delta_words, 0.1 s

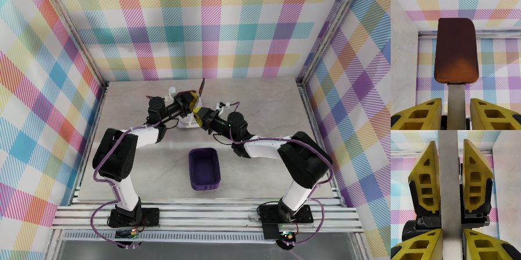R -25 715 515, -83 -1 56, -1 100 1, 17. L -24 714 590, 84 -1 55, 0 -100 -1, 22. Camera 947, -3 85 52, 100 4 0

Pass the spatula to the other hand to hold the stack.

R close 17 L down 1 tipaway 0 close 1
